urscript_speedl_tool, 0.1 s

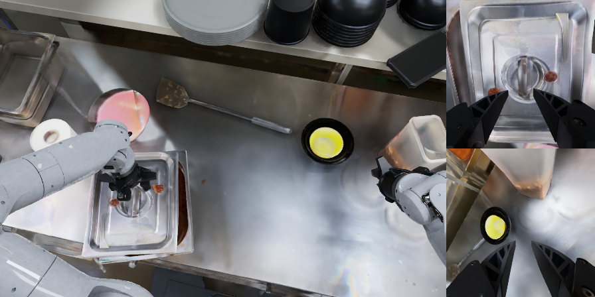R 416 869 291, 2 89 46, 46 39 -80, 29. L -255 935 286, -1 100 -9, -100 -1 -6, 55. Camera 1081, 0 91 41, 100 0 0

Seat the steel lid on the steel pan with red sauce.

speedl(in_tool([0.000, 0.000, 0.000, 0.00, 0.00, 0.00]), a=5) # right
rq_move(171) # right
speedl(in_tool([0.036, 0.007, 0.003, 0.05, 0.07, 0.06]), a=5) # left
rq_move(95) # left
